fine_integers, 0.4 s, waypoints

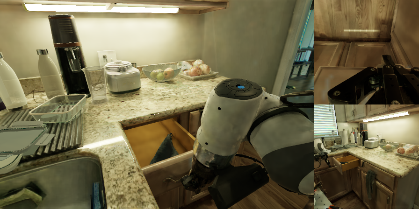R 353 428 -105, 23 -5 -97, 18 98 -1, 0. Camera 149 697 312, 76 -51 -40, -57 -82 -4
35348,42826,-10450,2570,28959,-438,0

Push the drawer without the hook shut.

40528,42467,-13057,2896,28798,-455,10
